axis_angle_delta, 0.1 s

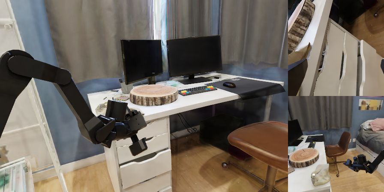R 466 210 38, 76 52 -40, 9 -68 -73, 86. Camera 227 -358 357, 42 86 -28, 89 -46 -8

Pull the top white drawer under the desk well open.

position: 1.8 4.6 -4.4; rotation: 0.92 0.32 0.24 10.6
